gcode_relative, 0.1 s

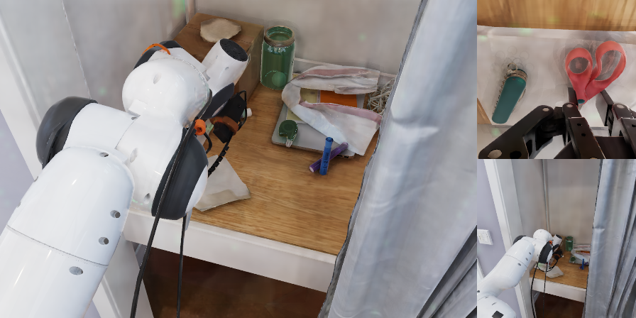R 681 333 23, -15 44 -89, -96 -29 2, 26. Camera 59 -275 877, 56 37 -74, 55 -83 0

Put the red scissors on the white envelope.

G91 G1 X0.1 Y0.4 Z0.3 A0.0 B0.0 C0.0 S0.0
